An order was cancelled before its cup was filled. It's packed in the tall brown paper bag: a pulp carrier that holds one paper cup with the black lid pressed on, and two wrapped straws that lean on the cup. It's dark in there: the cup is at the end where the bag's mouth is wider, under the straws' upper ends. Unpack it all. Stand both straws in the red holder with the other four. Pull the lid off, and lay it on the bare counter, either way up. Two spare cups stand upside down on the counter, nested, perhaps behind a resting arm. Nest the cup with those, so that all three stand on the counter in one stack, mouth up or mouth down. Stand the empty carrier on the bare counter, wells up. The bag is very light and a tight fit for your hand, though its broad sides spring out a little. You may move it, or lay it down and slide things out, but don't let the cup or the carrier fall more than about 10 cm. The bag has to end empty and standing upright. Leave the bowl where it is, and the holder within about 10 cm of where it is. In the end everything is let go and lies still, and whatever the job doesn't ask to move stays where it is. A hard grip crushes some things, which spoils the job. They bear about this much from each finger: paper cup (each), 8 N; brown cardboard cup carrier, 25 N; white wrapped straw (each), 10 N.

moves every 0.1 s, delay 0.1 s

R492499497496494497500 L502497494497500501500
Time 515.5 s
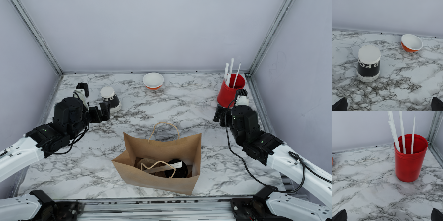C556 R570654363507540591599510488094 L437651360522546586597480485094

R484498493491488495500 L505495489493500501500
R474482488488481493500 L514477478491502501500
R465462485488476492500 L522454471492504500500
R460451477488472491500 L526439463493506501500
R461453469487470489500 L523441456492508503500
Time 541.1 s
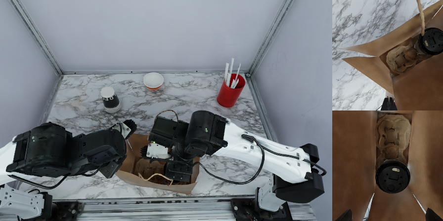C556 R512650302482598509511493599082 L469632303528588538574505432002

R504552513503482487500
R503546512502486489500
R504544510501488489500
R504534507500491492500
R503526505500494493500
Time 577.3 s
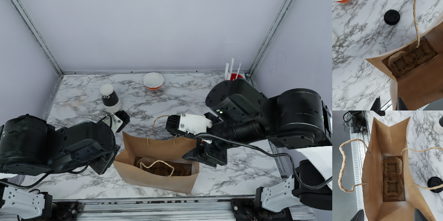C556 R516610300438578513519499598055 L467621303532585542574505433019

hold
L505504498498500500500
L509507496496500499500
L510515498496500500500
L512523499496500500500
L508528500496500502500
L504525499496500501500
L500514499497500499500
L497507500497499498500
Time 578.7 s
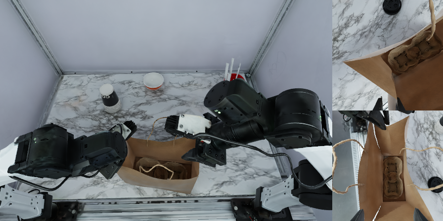C556 R516611300439578513519499598055 L468632303527588539574508433011

hold
hold
hold
L500500500499500499492
L501500500499500500492
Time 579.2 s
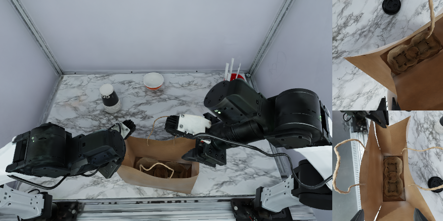C556 R516611300439578513519499598055 L468632303528588538574506433005

hold
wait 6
R498507503501500497500
R495514505501501495500
R488531505500501488500
R482547506498501483500
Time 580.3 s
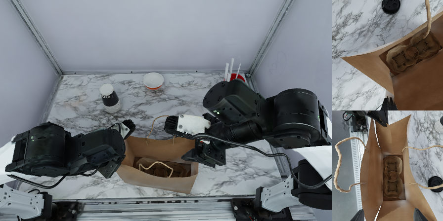C556 R516612300440579513518498598055 L468632303528588537574505433002

R480560507498501478500
R483566509498501476500
R489562509499502478500
R493558508500502481500
R492555509501502484485
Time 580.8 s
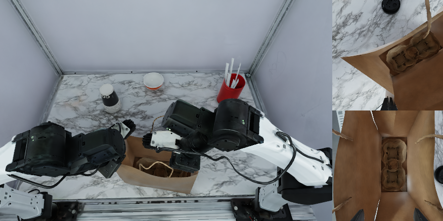C556 R509633301463592509516497599055 L468632303528589537574505433002

R488554510502502487485
R485555511503502490491
R484557511503502491500
R486558511503502493500
R500500500500500500500
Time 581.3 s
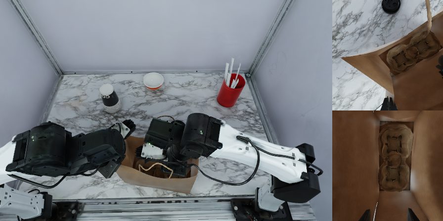C556 R506649302475597508515496599041 L468632303527589537574505433002

R500500500500500500500
R502497503
R504502502501501497500
R504502502501501497500
R504502502
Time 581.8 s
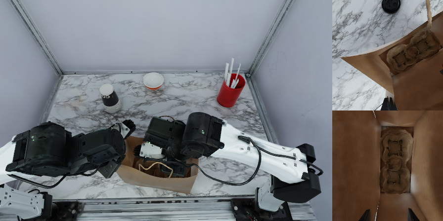C556 R505647301473596508515496599041 L468632303527589537574505433002

R504502502
R504502501
R504502501
R503502501
R502502501
hold
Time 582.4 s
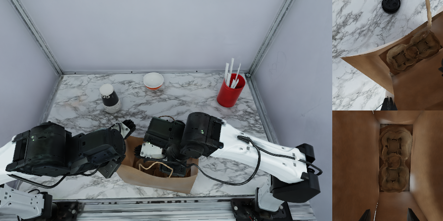C556 R506648302475596508515495599041 L468632303527589537574505433002

hold
hold
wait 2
R497502501500500502514
R494503502501499503514
R495510502501499502509
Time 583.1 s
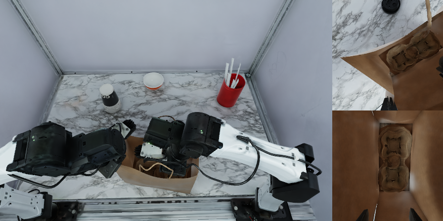C556 R506648302475596509516495599050 L468632303528589537574505433002

R498517501500499501500
R501522501500499499500
R502520502
R500520504502500500500
R499523507503501499500
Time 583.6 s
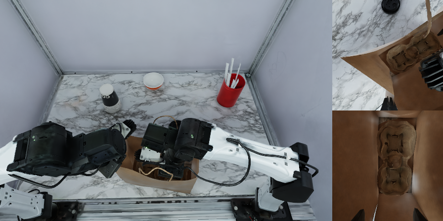C556 R506656302480598508515495599054 L468632303528589537574505433002

R495528509504501498500
R492534509504501496500
R489541509503501495486
R486547509502501494486
R487549509501500495491
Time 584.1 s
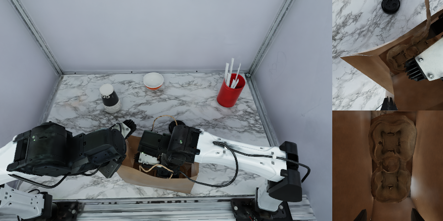C556 R505667304485598511516491598045 L468632303528589537574505433002

R488546508500500496500
R493541507500500497500
R496538507500500496500
R501531505500500496500
R503524505500500496500
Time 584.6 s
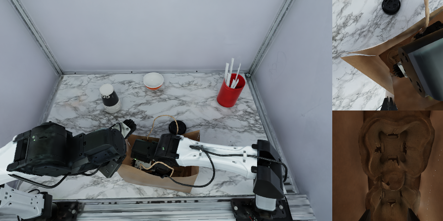C556 R501683306492599510516491598041 L468632303528588538574505433002

R504516504
R504510504
R505508503
R505507503
R505507503
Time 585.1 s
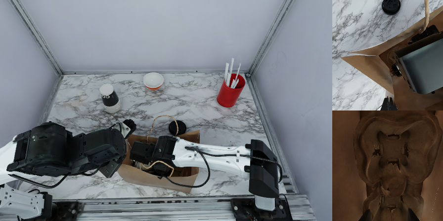C556 R501686306493599510516491598041 L468632303528588538574505433002

R505506502
R503504502
R502502501
hold
hold
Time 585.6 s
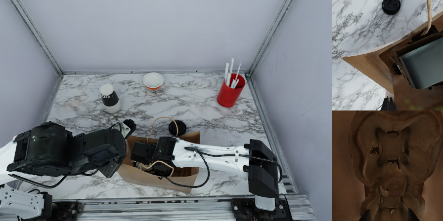C556 R502687306495599511516490598041 L468632303528588538574505433002

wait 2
R496502501499499502500
R493504502498498504500
R493509505497499504500
R493514507496499503500
R495517506496500502500
R497518505497500501500
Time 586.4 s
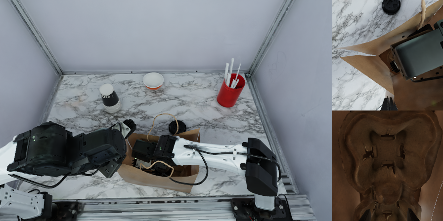C556 R501690309493599510515491598041 L468632303528588538574505433002

R499516501
R500513500498500500500
R500509499
R500507499
R500504500
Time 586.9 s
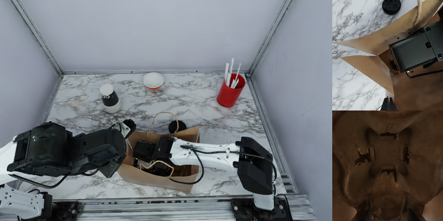C556 R502696309494599508514492599041 L468632303528588538574505433002

R500502500
R500502500498501500495
R500502500498501500495
R500502500498501500493
R500501501499501500493
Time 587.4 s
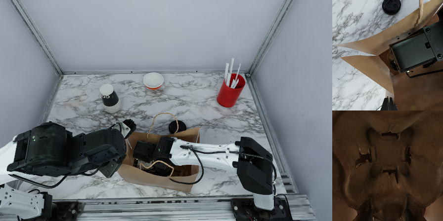C556 R502696309494600508514493599035 L468632303528588538574506433002

R500501501499501500493
R500501501499501500493
R500501501500501500493
R500501501500501500493
R500501500500501500493
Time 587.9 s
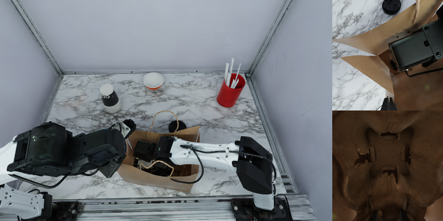C556 R502696309494600507515494599023 L468632303528588538574506433002

R500501500500500500494
R500501500500500500495
R500501500500500500495
R500500500500500500506
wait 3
R501497499
R502494498
R501486497500501501500
R499479496
R496469494501501506500
R494460492501501509500
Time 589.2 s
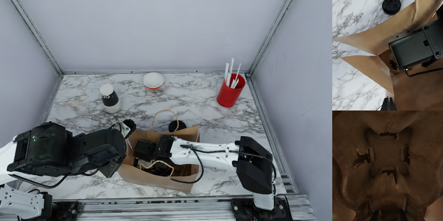C556 R502696309494600506515494599022 L468632303528588538574506433002

R492450489502501513500
R492440486503500517500
R494433485503500519500
R496433482503499520500
R498436483502499519500
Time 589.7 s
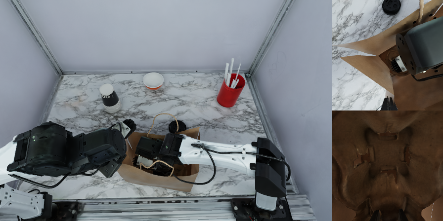C556 R502685308485599508517494598022 L469632303529588538574504433002

R493432485503498522500 L498505500
R490424486504498526500 L498509502500499505499
R487415487505498531500 L498511502500499506499
R490417488505498530500 L501507503501499503499
R493426489504498528500 L504500503
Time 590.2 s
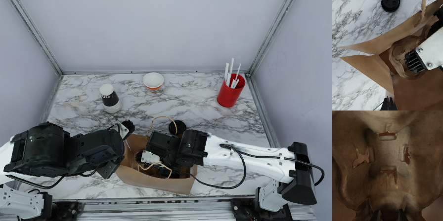C556 R502667305467594512517494598021 L467632302527589536574505432002

R495431489503498526500 L504499503
R496431489503498527500 L504499503
R500429488502498528500 L504499503
R502428488502498528500 L504500503
R505428487501498528500 L504499503
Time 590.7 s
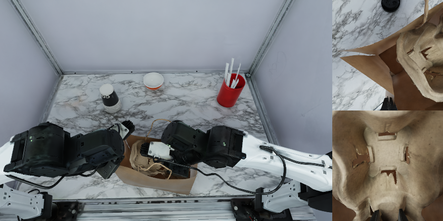C556 R502647304444582514517494598021 L467632302527589536574505432002

R507430487500498527500 L504499503
R509429489499498526500 L504499503
R510427490499498525500 L504499503
R511421490500498525500 L504499503
R511415489502497525500 L503499503
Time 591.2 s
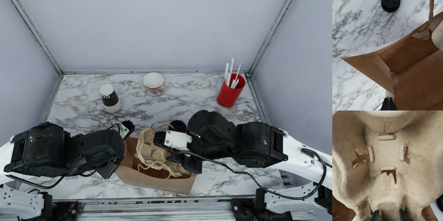C556 R506630303428568515519498598022 L467632302527589536574505432002

R512415488503497523500 L504499503
R514419488503497521500 L504499503
R513435488502498517500 L503499503
R512450489501498513500 L503499503
R509466489500498509500 L503499503
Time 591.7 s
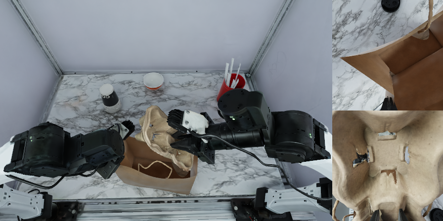C556 R508607303416552517519499598022 L467632302527589536574505433002

R508473489500497508500 L503499503
R506477489500497507500 L503500503
R505478490500497507500 L503499503
R505478490501497507500 L503499503
R504477490501497508500 L503500503
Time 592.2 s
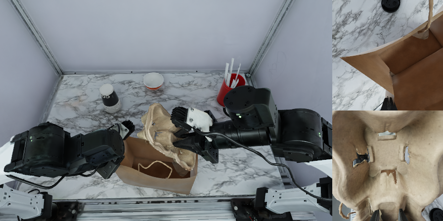C556 R509605303416552517519499598022 L467632302527589537574505433002

R504479491501498507500 L503500502
R504483493501499506500 L503499502
R503486496501499505500 L503500502
R501492497501499503500 L503500502
R498496499 L502500502
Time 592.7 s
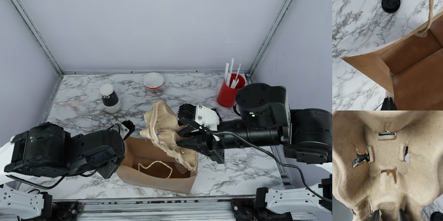C556 R510600301413547516518500598022 L467632302527589537574505433002

R497500500 L502500502
R497501501 L502500502
R497502501 L502500502
R497502501 L502500502
R498503501 L502500501
